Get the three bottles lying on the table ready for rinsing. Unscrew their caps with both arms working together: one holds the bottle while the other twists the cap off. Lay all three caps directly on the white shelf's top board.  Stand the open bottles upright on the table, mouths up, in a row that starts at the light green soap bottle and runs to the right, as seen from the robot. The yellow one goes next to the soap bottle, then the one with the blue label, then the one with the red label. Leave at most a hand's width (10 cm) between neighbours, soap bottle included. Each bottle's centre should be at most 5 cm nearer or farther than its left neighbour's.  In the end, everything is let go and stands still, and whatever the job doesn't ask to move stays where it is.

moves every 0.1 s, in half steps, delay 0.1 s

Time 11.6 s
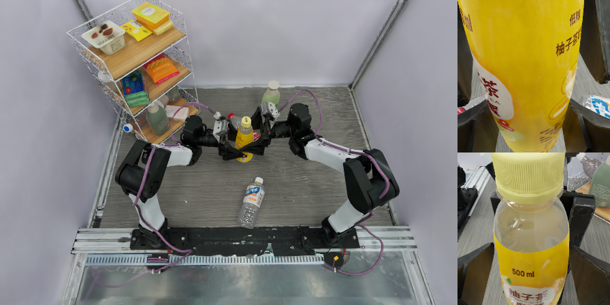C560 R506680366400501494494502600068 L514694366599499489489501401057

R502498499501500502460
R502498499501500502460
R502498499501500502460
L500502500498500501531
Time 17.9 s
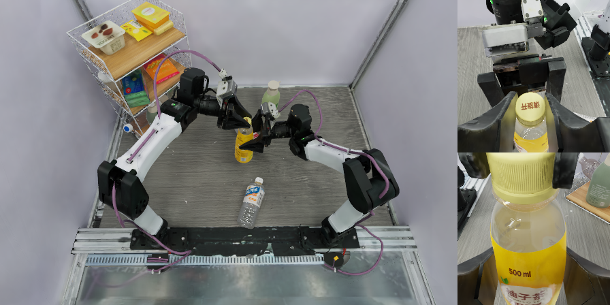C560 R506680366400501496496503600058 L514654366599513490490500400028

R504486536504560502490 L493486530501440497490
R508478538505572504490 L488476529502428496490
R513474542507578503490 L485474531504422495490
R516476544505582504490 L482476535504418495490
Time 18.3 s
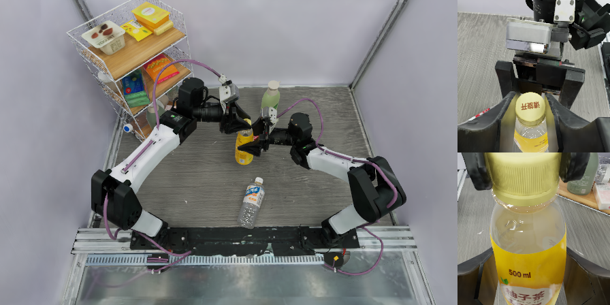C560 R506682367402503517517504598058 L514656367598516512513498401028

R522478545505584504490 L479478537504418495490
R526480540505582504490 L475478535503418493490
R529478538503582505490 L473478532503420493490
R531476533503580505490 L472472527505422492490
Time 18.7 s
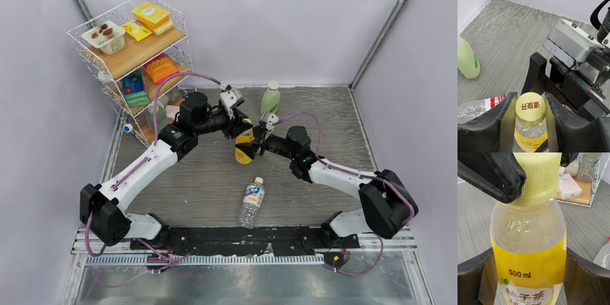C560 R507683369413504548549502587058 L514656368588518544545500411028

R530474528504576507490 L471470526506426491490
R527476520504570507490 L475472521506434491490
R524476515504562507490 L478474514503440491490
R518476510504548507490 L485476510503454491490
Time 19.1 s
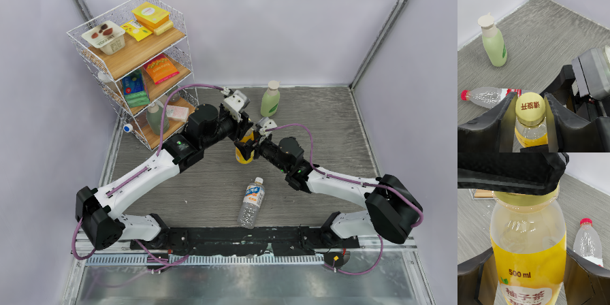C560 R507683370431505573573500569058 L513655369571518568569502428028

R508474505505536508490 L491476504503464491490
R502474503505520508490 L495474503503478491490
R497474502505510508490 L498472501502490492490
R496474505505506508490 L499464503502494492490
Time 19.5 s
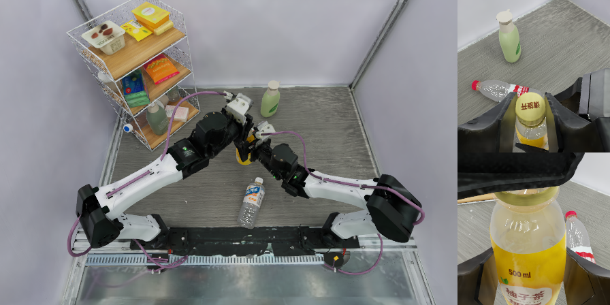C560 R508683370442505582582499558058 L513655368560517578579503438028

R495474503505504508490 L499458503502496492490
R496474505505504508490 L500442504503496491490
R496474505505504508490 L503434505503498491490
R496474505505504508490 L503446505503498491490
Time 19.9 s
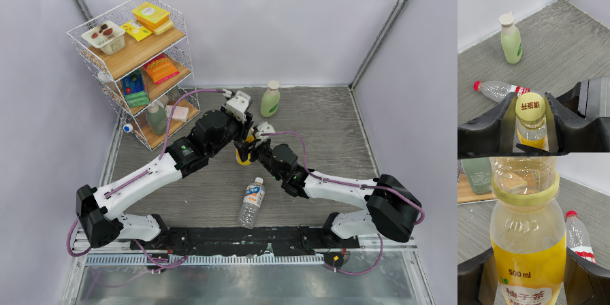C560 R508683369442505581582499558058 L513652368560516578579503439028

R496472505505504508490 L502464503503498493490
R496474505505504508490 L501482502
R496474505504502507490 L502484503
R496476505504502507490 L502482503
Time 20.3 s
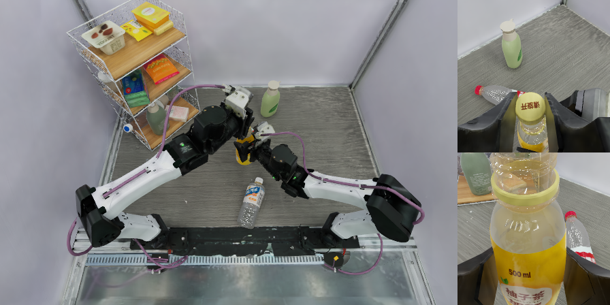C560 R508682369443504582582500557058 L513648369560515578579502439028

R498478504503500505490 L502482503
R497484502 L502482503
R498494501 L501482502
L501486502
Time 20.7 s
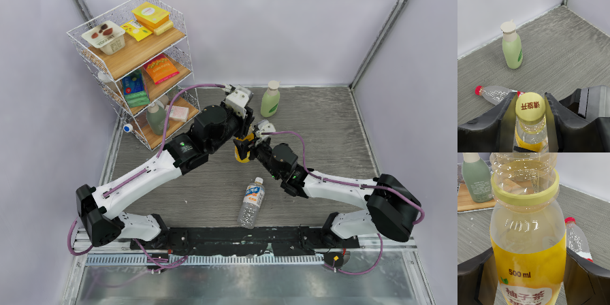C560 R508680370444501583583500556058 L513647369560515579579502439028

L501492502
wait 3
R516502514500502500490 L481492512500496500490
R529504527501504502490 L462488522500490500490
R560510556503510501490 L423474547503480501490
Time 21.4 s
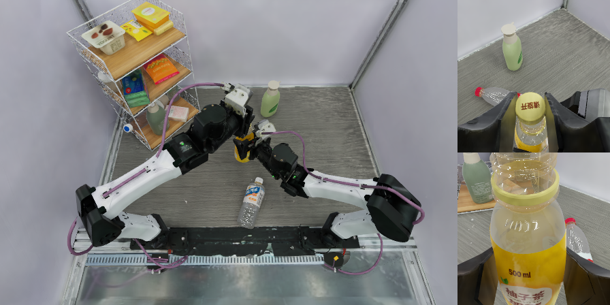C560 R508679371444501583583501556058 L513646369559514579580501440028

R587518580503514501490 L389466564503472501490
R606528594502518499490 L363458576503466501490
R609542596498518497490 L354450573506466501490
R606552591497518495490 L355444567506468501490
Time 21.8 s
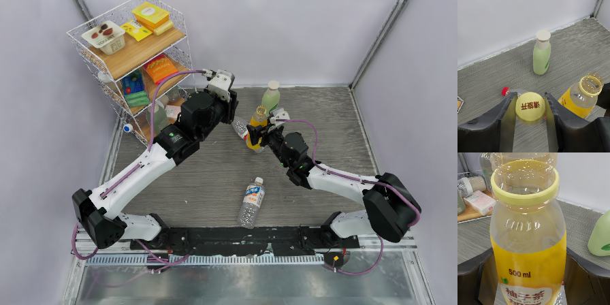C560 R523678385455498589589502545058 L497642382545512589589501455028

R606552591497518495490 L359446565506468501490
R607544593498518497490 L361450565504468502490
R608534594502520499490 L365458570503468505490
R607518600504520500490 L374474578499470506490
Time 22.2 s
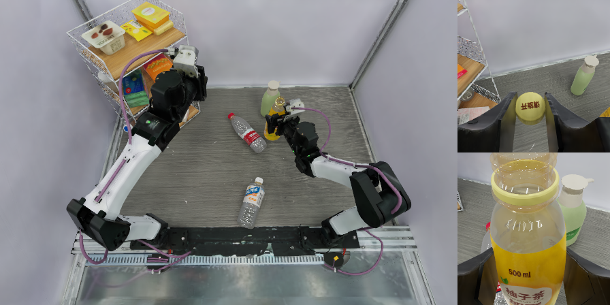C560 R545689403471503596596501529058 L471628395522504598598498478028

R605508601507520500490 L380486584495470508490
R599510603507518500490 L392494586493472507490
R594516601504518500490 L400496588494474506490
R576524599504514500490 L411502588494478506490
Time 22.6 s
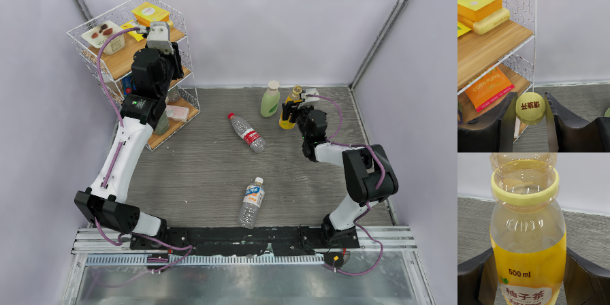C560 R562692421485502599599501515058 L452624411503503600600498497028

R563530598502512499490 L420510590493478507490
R546536590503508498490 L436518586490482506490
R535540584502506499490 L449526583489484505490
R519544571 L457534570486486504490
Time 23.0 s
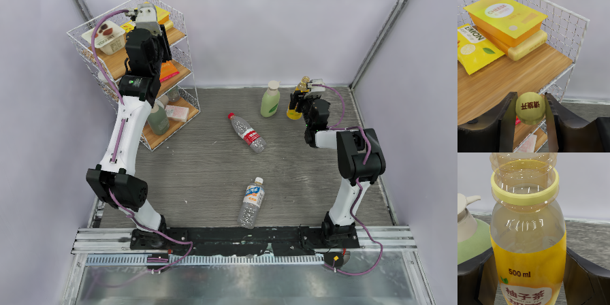C560 R571698436492502600600501508058 L443624426493504600600498507028

R508546564 L461538561486488504490
R501542542 L469540537485490503490
R500538526 L476542518485494503490
R501528509 L481538503485496503490
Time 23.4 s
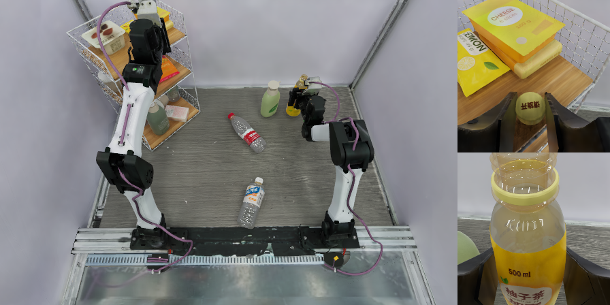C560 R572706444493503600600501507058 L440628435489509599599499511028

R502518503 L484530498488496503490
R501506502 L484524498489496502490
L484520498491496501490
L484518498494498502490
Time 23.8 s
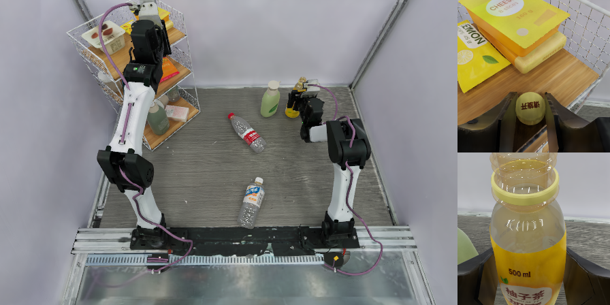C560 R572708445493502600600501507058 L440630435488511599599500512028

L484516498494498502490
L484514498494498502490
R502504499 L486514497494498502490
R504504500 L487514499
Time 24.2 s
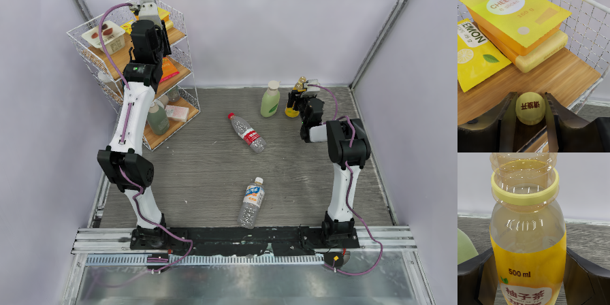C560 R572708445492501600600501508058 L439630435488511599599500512028

R503504498 L493512497
L496512498
L497512499
R499504498 L499512498
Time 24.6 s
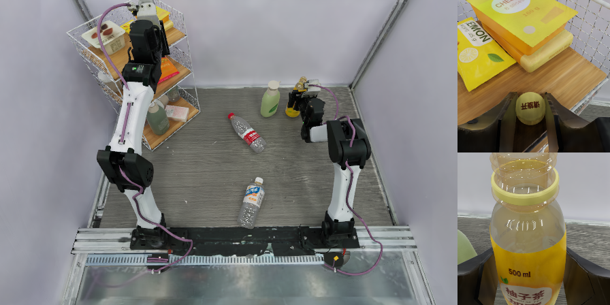C560 R572708445492501600600501508058 L438631435487512598599500513028

R499504498 L499510498
R499504498 L499510498
R499504498 L499510498
R499504498 L499510498
R499504498 L499510498
R499504498 L499510498
R499504498 L499510498
R499504498 L499510498
R500504500 L499510498
R502504499 L499510498
R502504499 L499510498
R502504499 L499510498
R499504498 L499508498
R500504500 L499508498
R500504500 L499508498496500500514
R502506499 L501508497
R502508499500502500514 L501506497496500500511
R500508500 L501498497
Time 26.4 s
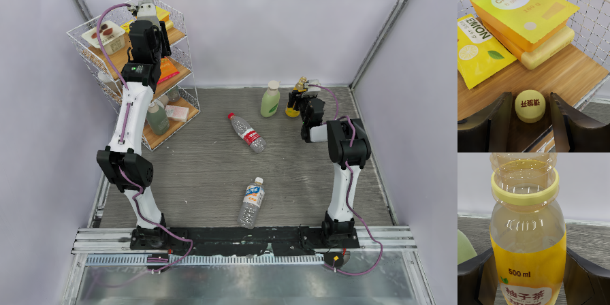C560 R572708445492501600600501508058 L438631434487513598599501513041

R502508496497500499511 L500490493498500501504
R503506493 L501480487
R504502481493502500517 L506470468
R501500468487500499519 L512466452502500499500
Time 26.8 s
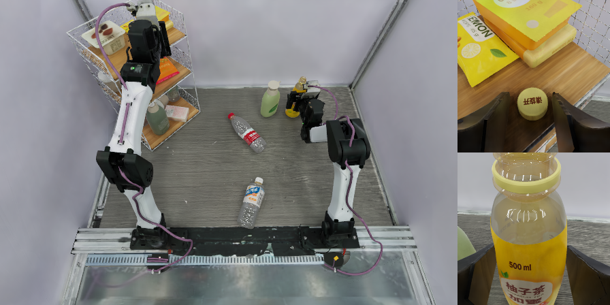C560 R573710445492502600600501508071 L437631434487515598599501513044

R505488449480502499514 L519460430504504500500
R508462435480502499500 L523454414506506498500
R508436416480504499500 L538454404511516498500
R504430402478506500500 L554452403515526497500
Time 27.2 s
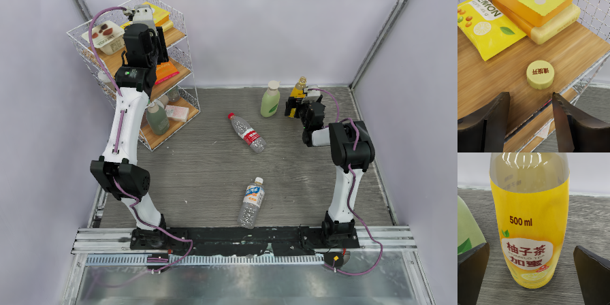C560 R573713437492514599600501508087 L437632424487520597599502513044

R494444383471510500500 L569454403518540498505
R488460370467512500500 L578460407518552495500
R470474357465514501500 L586460416523564495508
R460484350466516503500 L592452422527574494505
